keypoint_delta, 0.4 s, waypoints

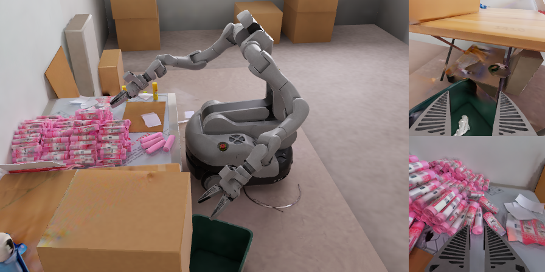R -527 1021 1818, -79 54 -30, -36 0 93, 31. L 8 1125 1092, -72 59 -37, -45 1 89, 101. Base. Camera 1084, 0 56 83, 100 0 0

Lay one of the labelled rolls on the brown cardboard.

R500500500498500504501500496 L498498500498501504502500496 B500500500
